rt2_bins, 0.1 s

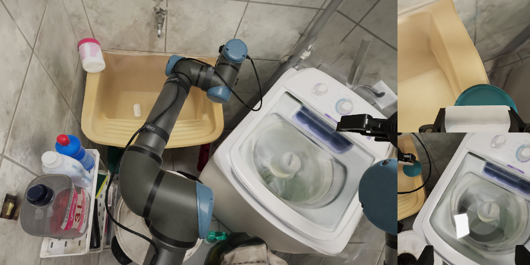R 607 -264 1310, 41 2 -91, 6 -100 0, 88. L 949 46 913, 34 3 -94, -3 -100 -4, 67. Camera 285 91 1721, 45 -3 -89, 24 -96 15

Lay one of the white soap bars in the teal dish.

0 128 128 128 128 128 128 0 127 130 128 128 128 128 179
